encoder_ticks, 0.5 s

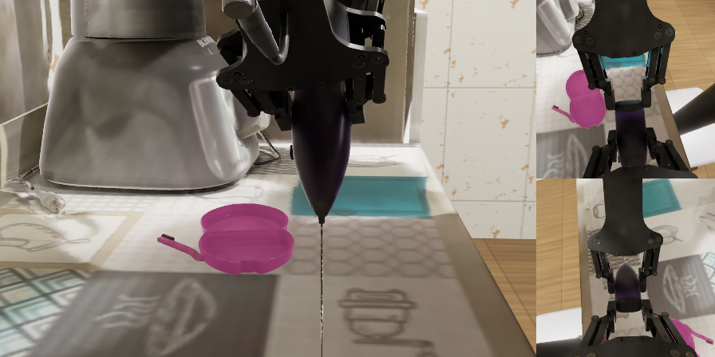R joints 92 34 -111 -93 79 20 27, 401 72 161, -1 76 -65, 98 -10 -14, 30. L joints -85 53 106 -84 -56 5 -64, 401 113 132, -17 -75 -64, -99 11 13, 35. Camera 395 535 208, 8 -96 -27, -100 -8 -1
3091,2435,782,985,2946,2279,2356,30,1076,2650,3252,1091,1406,2110,1324,35

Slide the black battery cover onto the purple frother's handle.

3107,2467,783,961,2948,2288,2364,45,1075,2653,3254,1090,1409,2112,1326,0
